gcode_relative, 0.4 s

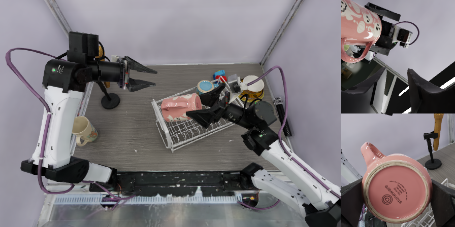R 195 -50 368, 36 90 22, 90 -27 -34, 86. L 230 80 468, 21 -91 -37, 59 -18 79, 33. Camera -113 16 856, 49 2 -87, -1 -100 -2

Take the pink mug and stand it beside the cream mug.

T1 G91 G1 X0.2 Y6.0 Z20.1 A6.4 B-1.0 C-1.9 S60.3
T2 G91 G1 X-3.2 Y-6.2 Z16.7 A-2.2 B1.6 C-0.4 S34.3
